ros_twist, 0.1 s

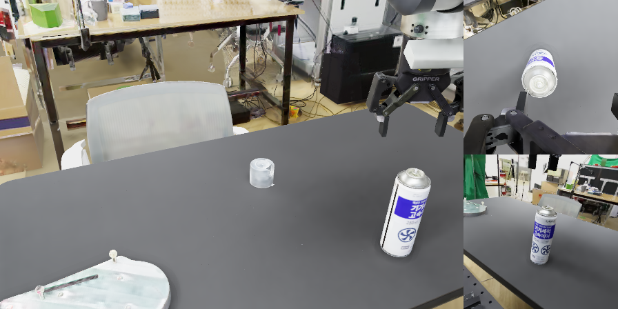R 341 -69 266, -4 -2 -100, 36 93 -4, 88. Camera -148 406 605, 81 -27 -52, -32 -95 0

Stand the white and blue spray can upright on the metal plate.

twist: {linear: {x: 0.009, y: -0.047, z: -0.042}, angular: {x: 0.06, y: -0.07, z: -0.10}}
gripper: {position: 0.088}
